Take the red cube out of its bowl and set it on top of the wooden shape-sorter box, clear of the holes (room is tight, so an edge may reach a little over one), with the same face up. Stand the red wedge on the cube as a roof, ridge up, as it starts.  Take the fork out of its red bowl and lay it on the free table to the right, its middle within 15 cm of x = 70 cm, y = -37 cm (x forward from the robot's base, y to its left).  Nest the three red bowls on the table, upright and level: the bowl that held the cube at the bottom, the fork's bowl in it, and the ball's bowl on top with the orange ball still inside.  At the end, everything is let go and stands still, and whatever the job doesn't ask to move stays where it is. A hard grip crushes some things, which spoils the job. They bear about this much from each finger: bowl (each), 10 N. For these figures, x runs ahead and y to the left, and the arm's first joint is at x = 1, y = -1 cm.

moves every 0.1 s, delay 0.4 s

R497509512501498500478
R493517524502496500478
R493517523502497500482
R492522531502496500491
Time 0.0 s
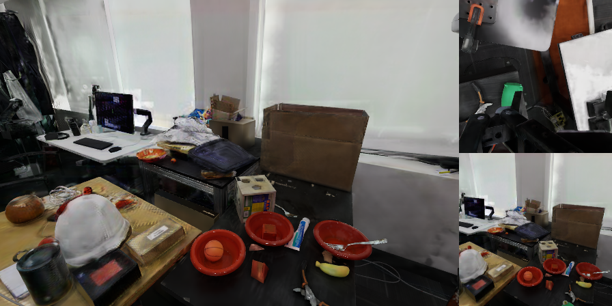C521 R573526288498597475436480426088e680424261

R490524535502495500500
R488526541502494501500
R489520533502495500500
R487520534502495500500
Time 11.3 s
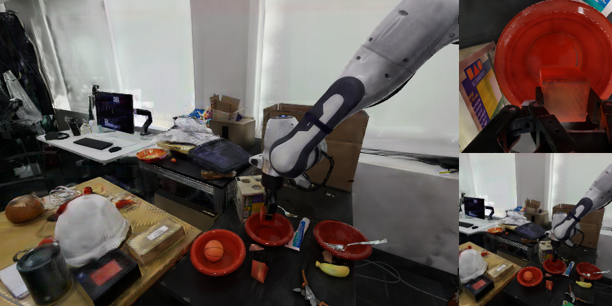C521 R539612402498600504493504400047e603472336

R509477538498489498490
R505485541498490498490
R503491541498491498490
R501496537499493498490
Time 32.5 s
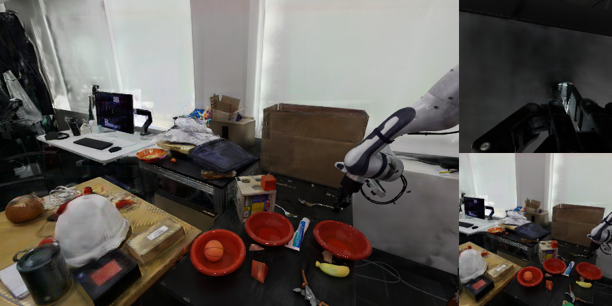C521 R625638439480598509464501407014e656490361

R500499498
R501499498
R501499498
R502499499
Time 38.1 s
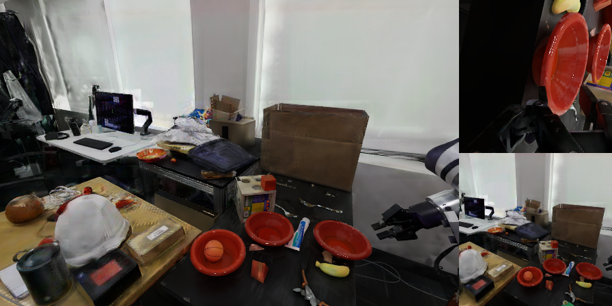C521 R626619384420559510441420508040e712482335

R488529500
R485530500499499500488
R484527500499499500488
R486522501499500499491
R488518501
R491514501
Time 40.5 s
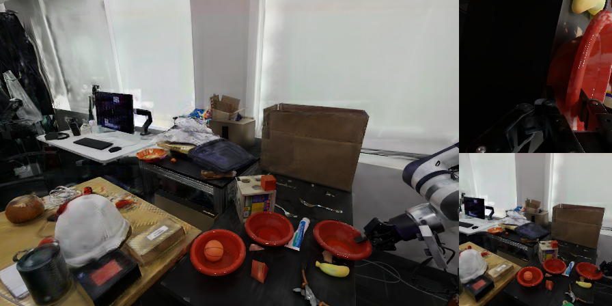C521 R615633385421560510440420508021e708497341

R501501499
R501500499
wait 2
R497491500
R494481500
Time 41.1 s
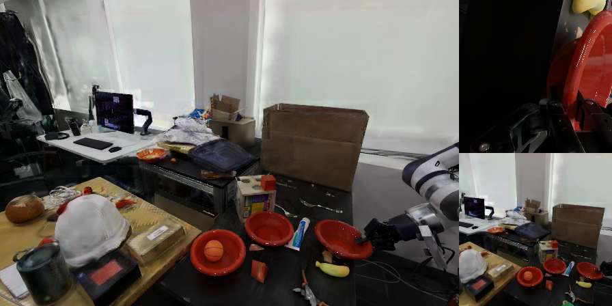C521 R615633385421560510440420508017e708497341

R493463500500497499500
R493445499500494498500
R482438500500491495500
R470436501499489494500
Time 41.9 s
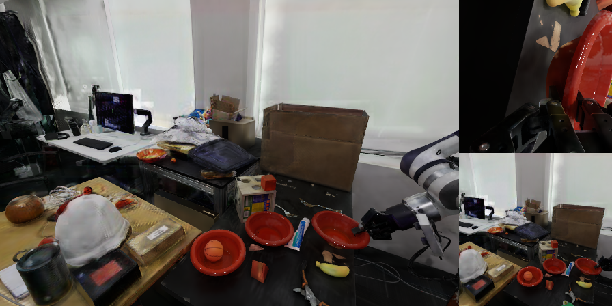C521 R611622388420560509440420505017e706490342

R457496508499494494500
R458497512499495495500
R457497514499495495500
R457498515499495495500
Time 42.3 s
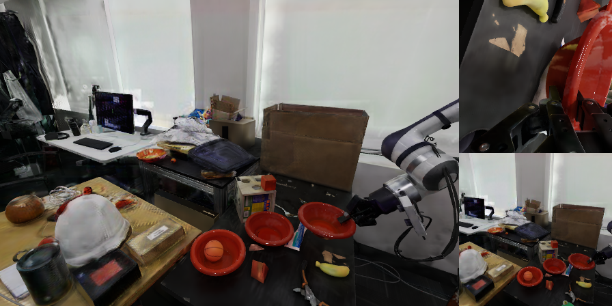C521 R597614389423563500437423498017e694480348

R458499514499495495500
R458500513499495495500
R460499513499494495500
R463499512499494495500
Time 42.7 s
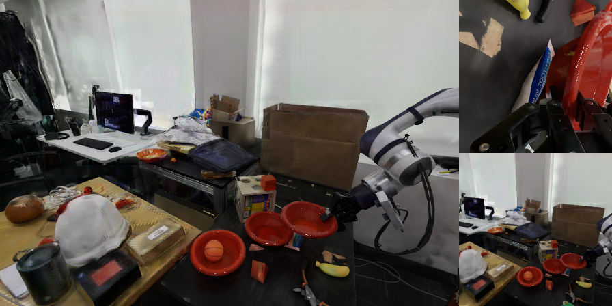C521 R583613391425566495434425495017e682480354

R471498510499495496500
R476497508499496497500
R482496506499496498500
R486496505499496498500
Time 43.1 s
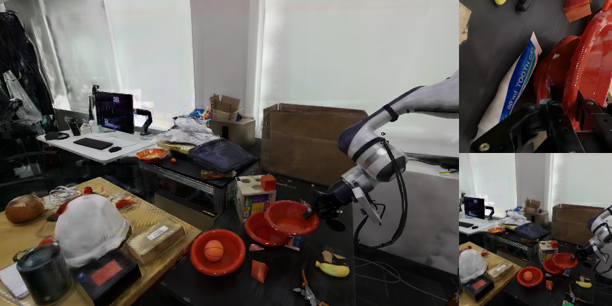C521 R570614395427568492432427492017e669480358

R488496504498496498500
R490496503498497498500
R490496502498497498500
R491496502498497498500
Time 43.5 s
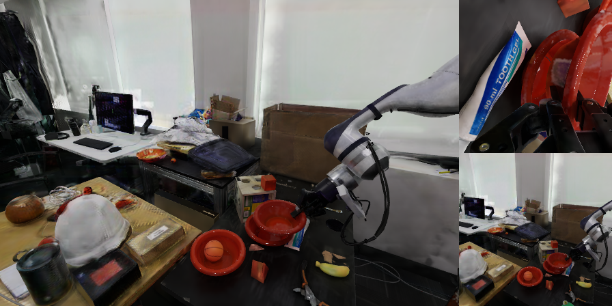C521 R561614397429570491431429489017e659481359

R491496501498497498500
R492496501498497498500
R494496500498497498500
R497496500498497498500
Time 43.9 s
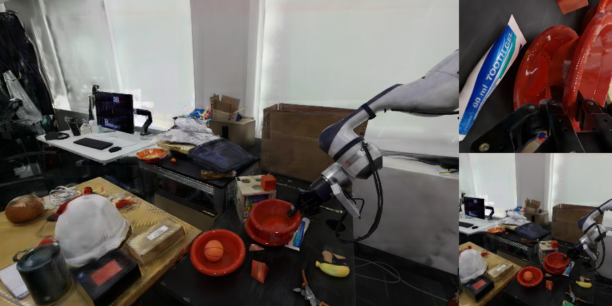C521 R558615398430571490430429488017e656481359

R499496499499498499500
R501495499
R501495498
R501495498
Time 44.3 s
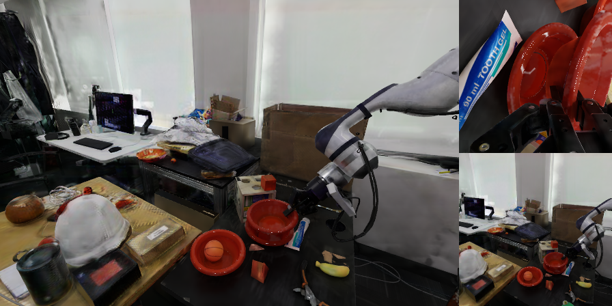C521 R556615399430571489430430488017e653481359

R501495498
R501495498
R502497498
R502498498
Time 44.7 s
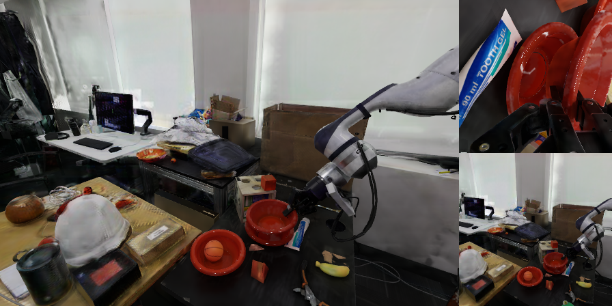C521 R555615399431571488430430487017e653481359

R502500497
R501500496
R500501497
R500500498
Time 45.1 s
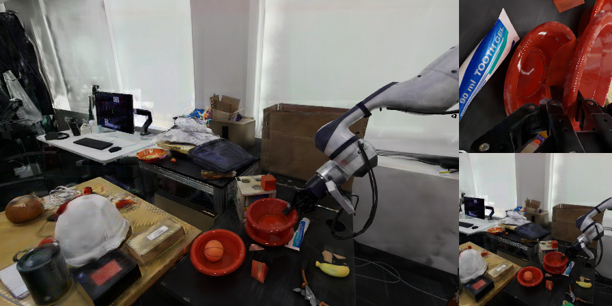C521 R555613399431571487430430487017e653480359

hold
hold
hold
hold
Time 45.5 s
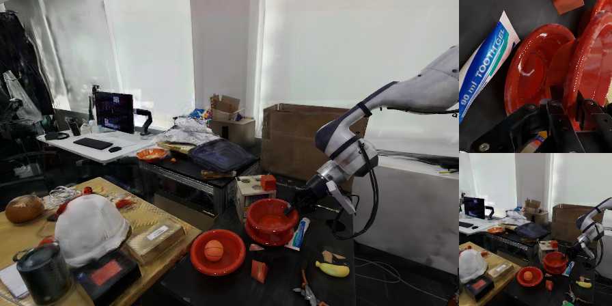C521 R555614399431571487430430487017e653480359

R501508503500500497500
R501515506501500494500
R500516507501500494500
R496516510502500494500
R495515512502501495500
R496514513502501496500
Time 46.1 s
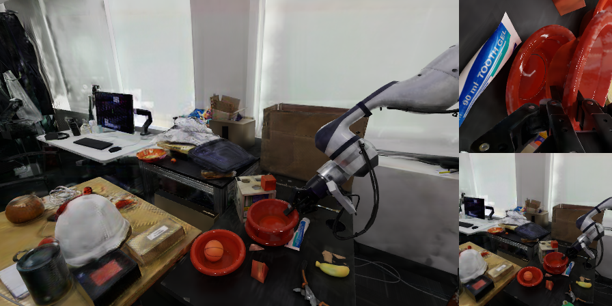C521 R556614398432572487429431487017e652480359

R497514513502501497500
R497514512502501497500
R497514512502501497500
R496515511502501497500
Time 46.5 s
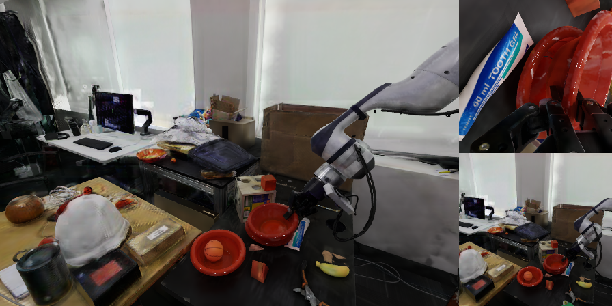C521 R556618399437576486425435486017e647480358

R495513509
R495511507
R496510506
R497509506
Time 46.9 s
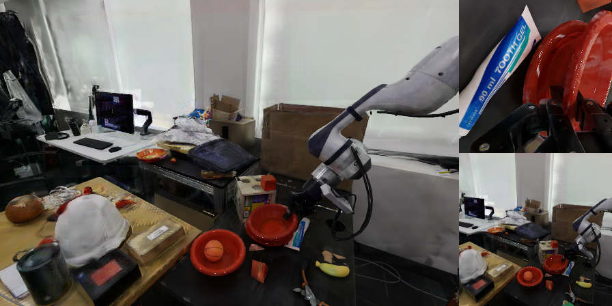C521 R557620401440579487422439485017e643480358

R497509506
R497509506
R496509505
R496509504
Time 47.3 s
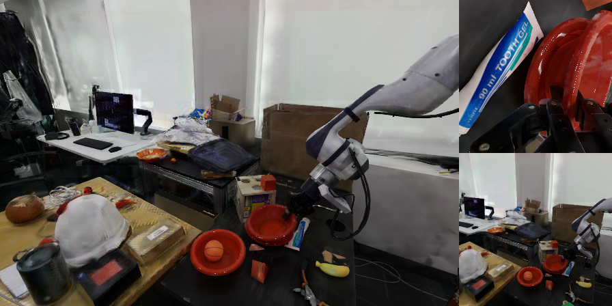C521 R556621401441580487422440485017e641481358

R497507502
R497504501
R498500501
R499498501
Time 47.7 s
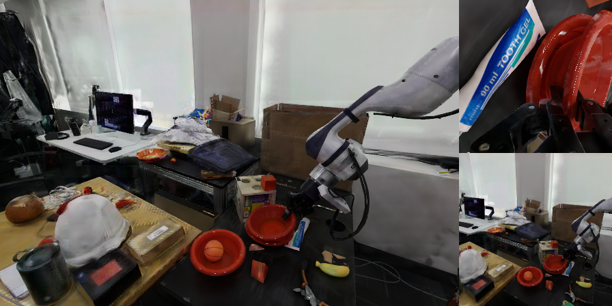C521 R556622403441580488421440485017e641482358

R499497500
R500497499
R500498499
R500498499
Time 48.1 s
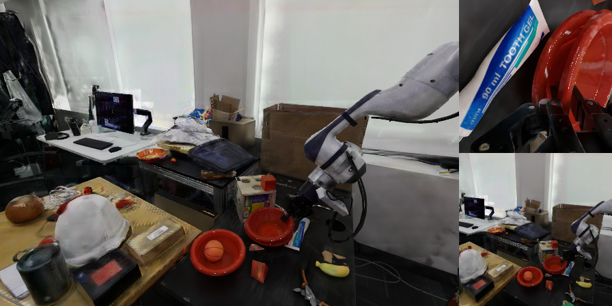C521 R556624403441580488421440485017e641484358

R501498499
R501498499
R502498499
R502499499
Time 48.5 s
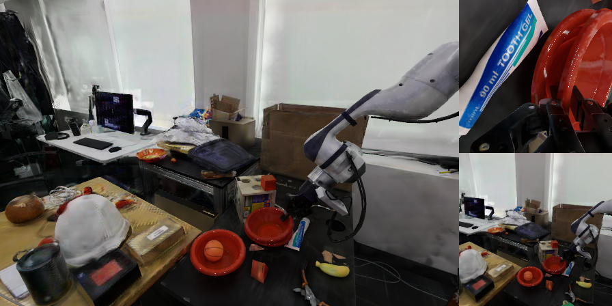C521 R555623403441580489421440485017e641484358

R502499499500500500513
R501499499500500500513
R501499498500500500510
R501499498
R502500498
R502500498
R502500498
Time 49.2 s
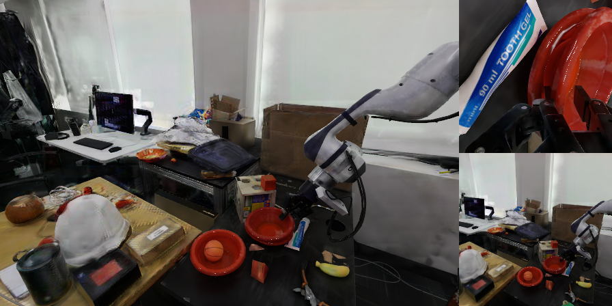C521 R555623404441580489422440486030e641484358

R501499498
hold
hold
hold
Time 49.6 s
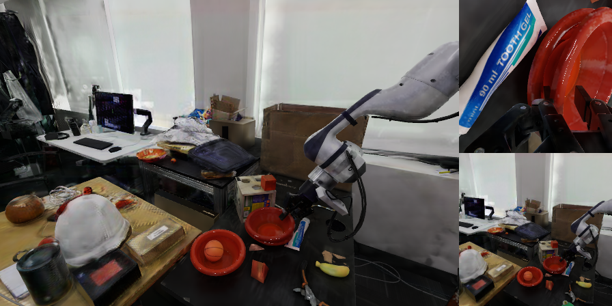C521 R555623403441580489422440486030e641484358

R508497501500500500513
R516494503500500500513
R523490505500500500510
R526487506
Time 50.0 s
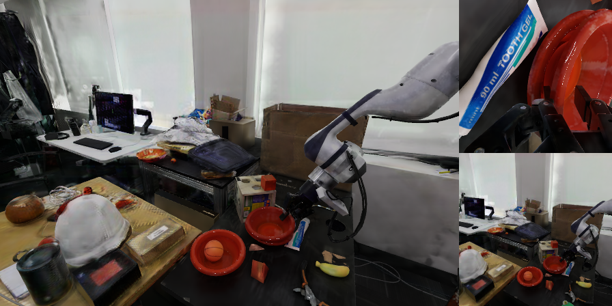C521 R556623403441580489422440486030e641483358

R524470503
R520453500
R505455491503495497500
R493463483508491493500
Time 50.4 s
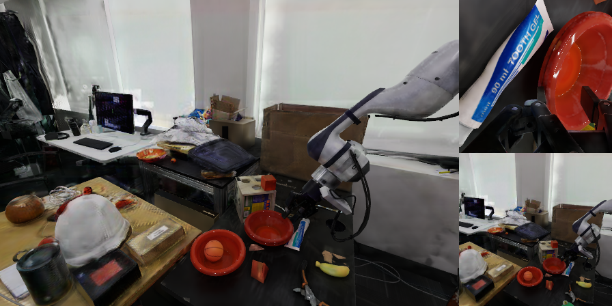C521 R560622404441580489421440485043e644481358

R480479474512487489500
R473492470516485486500
R469499470517485485500
R471502473518485485500
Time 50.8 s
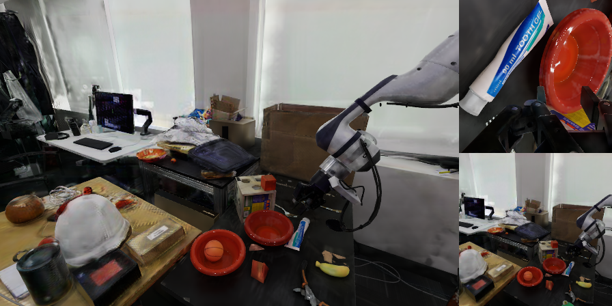C521 R565613406442581491421441483043e646474356

R473502477518486485500
R475500480518486485500
R474499481518487485500
R473498482519487485500
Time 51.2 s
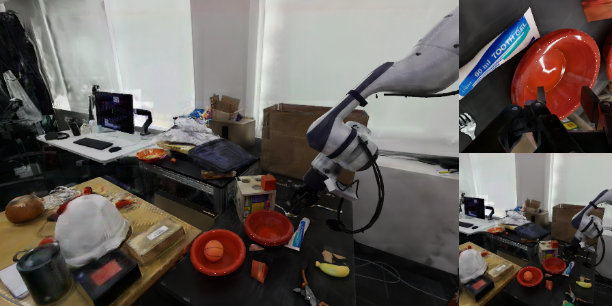C521 R556610396453588496419455463043e636466351

R470497481519487486500
R468497480519487486500
R467498479519487487500
R467499479519487487500
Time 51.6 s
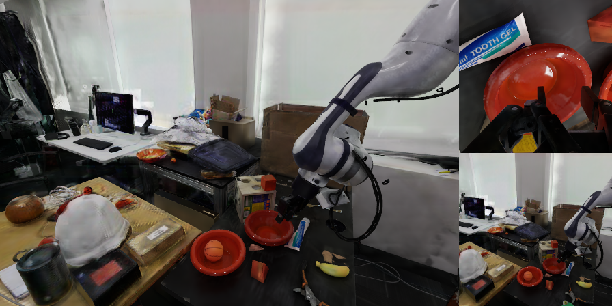C521 R548611388466594506421475444043e618464342

R466500480519487487500
R465503481519486487500
R465507481519486487500
R463511482519486486500
